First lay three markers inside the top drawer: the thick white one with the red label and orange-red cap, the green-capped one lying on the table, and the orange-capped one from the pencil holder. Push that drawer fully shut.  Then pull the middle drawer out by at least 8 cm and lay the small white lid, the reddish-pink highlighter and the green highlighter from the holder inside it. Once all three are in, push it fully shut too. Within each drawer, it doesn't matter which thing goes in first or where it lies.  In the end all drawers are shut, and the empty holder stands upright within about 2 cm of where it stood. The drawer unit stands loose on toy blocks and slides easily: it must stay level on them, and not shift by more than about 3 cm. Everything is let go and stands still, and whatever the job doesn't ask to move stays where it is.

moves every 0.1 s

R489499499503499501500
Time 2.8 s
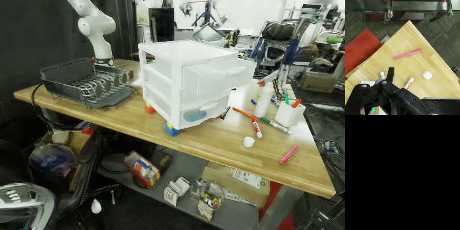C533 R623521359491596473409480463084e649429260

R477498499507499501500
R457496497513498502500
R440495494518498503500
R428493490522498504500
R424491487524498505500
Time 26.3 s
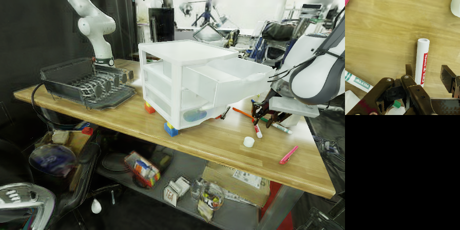C533 R593603388493598518402490519041e618448320

R498537509
R497530510
R497522510
R497514508
R498508507
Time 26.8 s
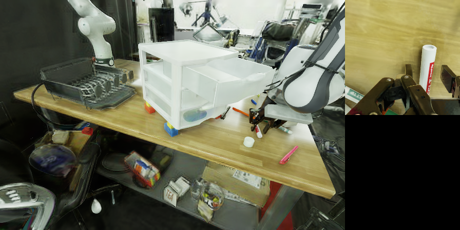C533 R593611389494598517402491520041e616453325

R498505506503499501460
R498505506503499501460
R499505504502499501462
R500505502501500500472
R501502501500500500482
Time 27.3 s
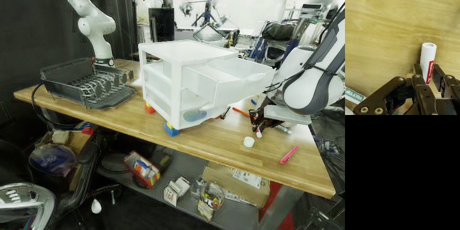C533 R592611390493598519402489519017e616454325

R501501501500500500483
R502492499500500500483
R502484497500500500483
R504468494
R505453490
R507443484
R509437479
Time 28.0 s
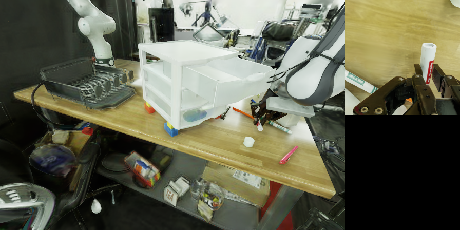C533 R592601391492598521402488519017e618449320

R508451479
R507467480
R506483482
R506493485
R505496487
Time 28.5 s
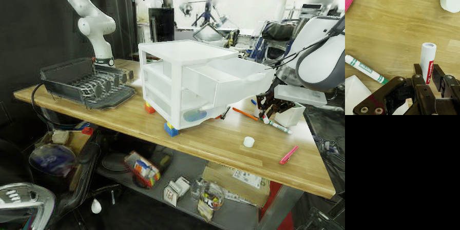C533 R593592388493598520402489519017e622441312

R504496491
R502495495
R501495498
R500497500
hold
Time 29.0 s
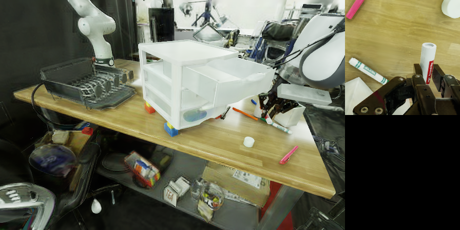C533 R594591386493598519402489519017e623440310

hold
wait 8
R503489498
R507476496
R514453491500500498490
R520432486
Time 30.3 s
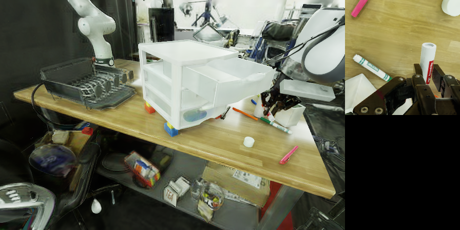C533 R595586386494598518402490519017e625437305

R524415481500500498490
R526407477501500498490
R521404474501500497490
R514405473
R495411475501500497490
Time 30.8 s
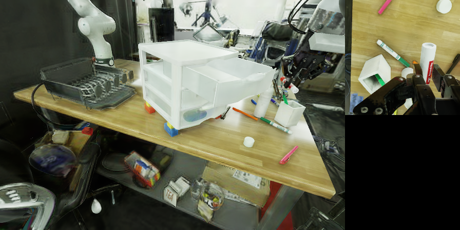C533 R601554381497599516402493519017e636428278

R479417477501500496490
R455431482501501496490
R438443489501502496490
R426457495501503497490
R420468501500503497490
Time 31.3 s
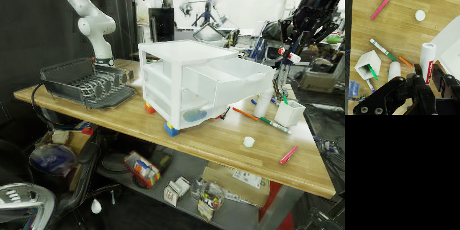C533 R583530373500598517402497517017e639428263

R422479505500504497490
R425487509500504497490
R440506513500504497490
R453522515500504497490
R470542517500504497490
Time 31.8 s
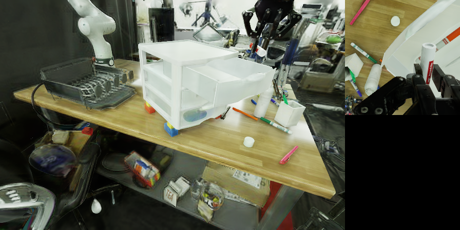C533 R560529372502599516402499518017e632428273

R481556517500503498490
R486555517502503500490
R489550515502502500490
R492540513503502500490
R494532511503502501490
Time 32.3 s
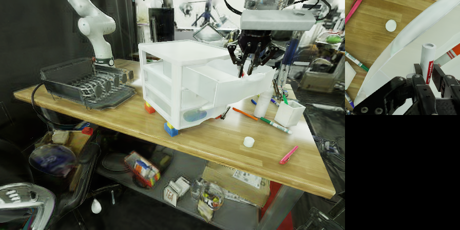C533 R556547375504599514402502518017e625430285

R495520510504503501490
R497510509504503501490
R497504508504503501490
R498501507504502501490
R498500507504502501514
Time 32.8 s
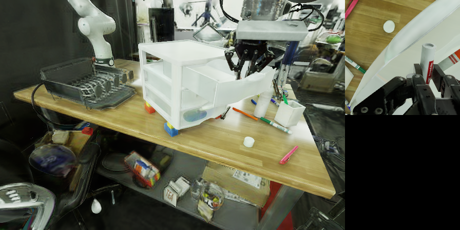C533 R556551376504599514402501519017e624431288

R498500507504502501512
R498501505503502501512
R499502502
R498502500
R499502499
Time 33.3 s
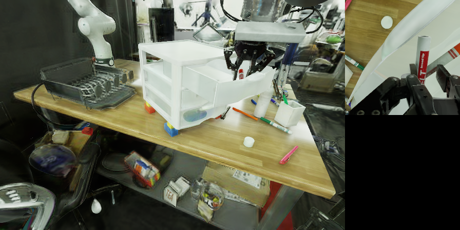C533 R556551377503599517402500521030e624431288

hold
hold
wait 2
R500487499
R501474498
R503453496
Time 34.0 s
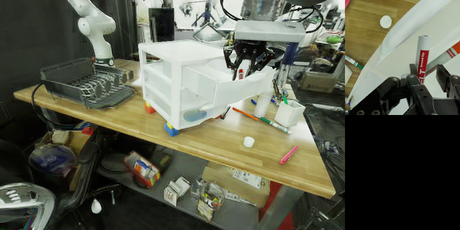C533 R555549378503598518402499521030e625431287

R505436493
R517435490498498499500
R529442488498495498500
R553466487498491497500
R571487486498488497500
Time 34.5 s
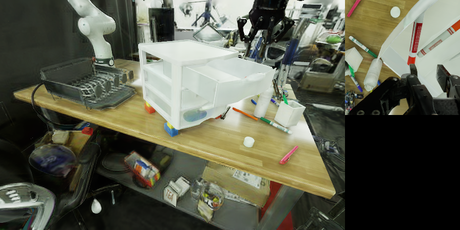C533 R564531378504598520402501518030e631428276

R586505483497486497506
R593512482498485497506
R593513483499484498508
R592512484500483498500
R591513486501483498505
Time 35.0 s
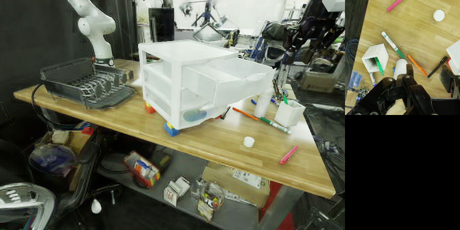C533 R597536375506598518400506501039e642428264

R590515489502482497500
R588520495502481497505
R586525500502480496500
R579534510502481496500
R574542518502482496500
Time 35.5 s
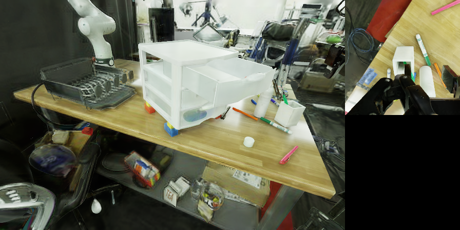C533 R629546375506598521402510481044e648429260

R562552529501483496500
R554562538500483495500
R537568541500482493500
R525572542499481492500
R497564529499481493500
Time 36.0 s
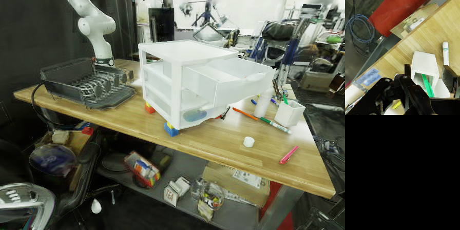C533 R644568384505597525409514462044e643429282

R475555517499482493500
R454546501500483494500
R440539490501483495500
R449544493501488496500
R462552497500493497500
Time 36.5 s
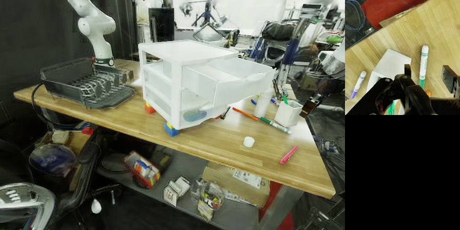C533 R626586382505596526419519444044e630435302

R484553506500497498500
R499551513
R505536516
R505522515
R504510513
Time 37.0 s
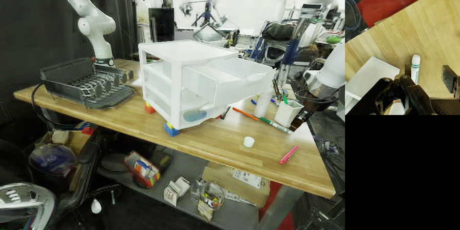C533 R624600383507596525421521442044e620444315

R501503511
R501500509
R501500507
R501500505
R501501503
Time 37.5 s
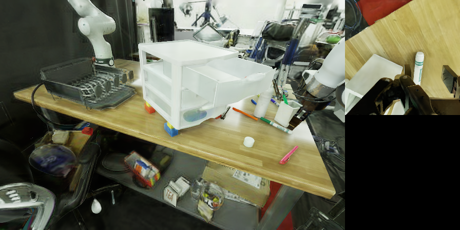C533 R624600385506596526421521443044e620445316

hold
hold
hold
hold
hold
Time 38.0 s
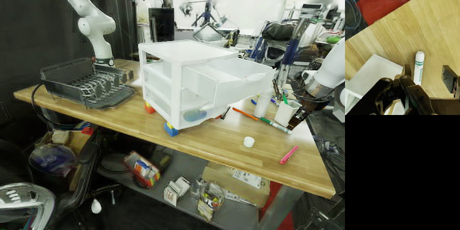C533 R624600385506596526420520443044e622445317

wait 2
R502498501496500504493
R502499501494501506493
R505496504494502508495
R509495506494502509500
R509493506496501508500
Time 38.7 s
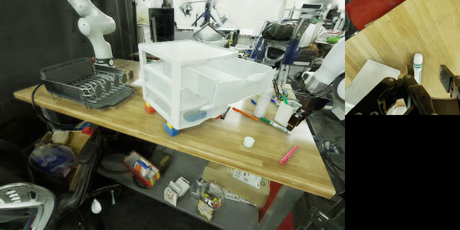C533 R624602386499598519417509445037e634445320

R506498506494500511500
R501511505495499508500
R498524506497499506500
R496532506498499503500
R492535504
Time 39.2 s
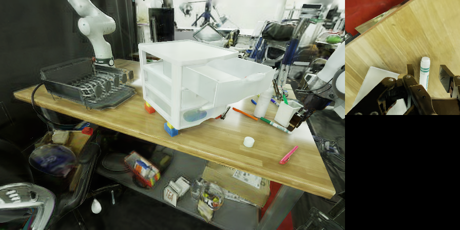C533 R626606388491599513416500445037e647448323

R492525504
R495515505
R497507504
R499502503
R500501502503499500463
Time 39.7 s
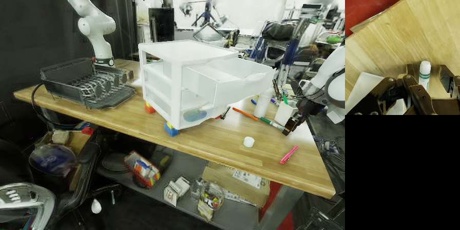C533 R624611389490599512417499445036e647453328

R500501501503499500463
R499501499502499500466
R499502497501500500476
R498502496500500500486
R498502496500500500487
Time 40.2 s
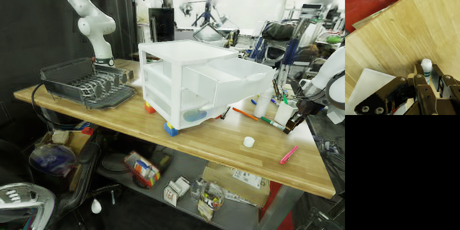C533 R624611390491598515417501444014e646453328

R499493495499501500487
R500485493499501500487
R502469491
R504453490
R509441489
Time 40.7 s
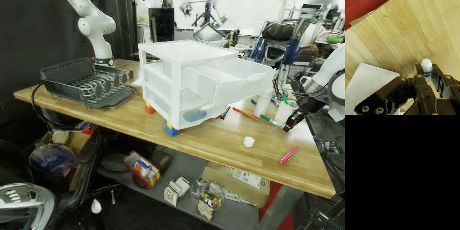C533 R622606389488598515417499444014e647450325

R515434488
R516449487
R515466487499500497490
R511482488498499497490
R507491490
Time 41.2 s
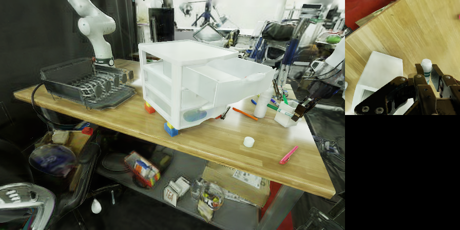C533 R624593387489598516417500445014e651441312

R506493494
R507493496
R507492498
R505493498
R503496499
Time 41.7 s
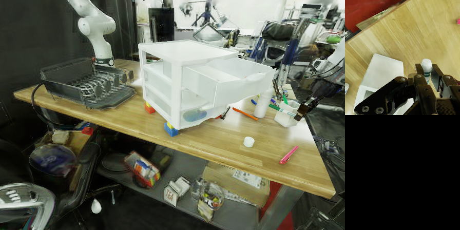C533 R626592386490599514417500444014e651440311

R500498499
hold
hold
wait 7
R495488502501496497490
R491475504503492494490
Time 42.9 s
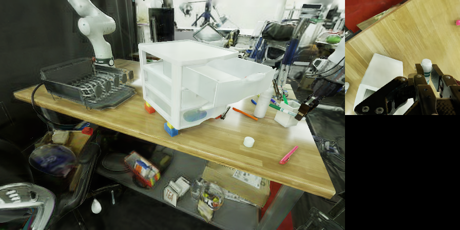C533 R625591386491599514418501443014e649438308

R485452506505486489490
R481431507507482485490
R478415506509481483490
R478406505511481482490
R479404502511482484490
